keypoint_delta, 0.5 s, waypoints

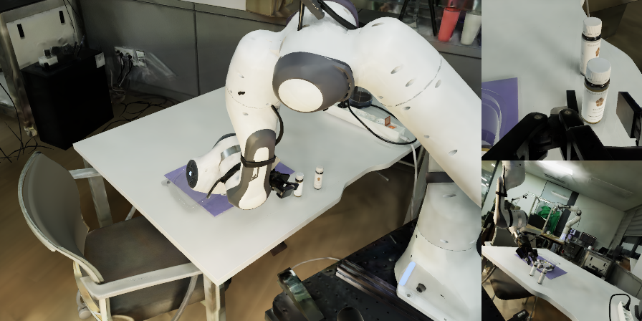R 144 775 993, 75 45 48, 52 5 -86, 40. Camera 836, 0 58 82, 100 0 0

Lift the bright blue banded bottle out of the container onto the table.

R467448503515489495469552490
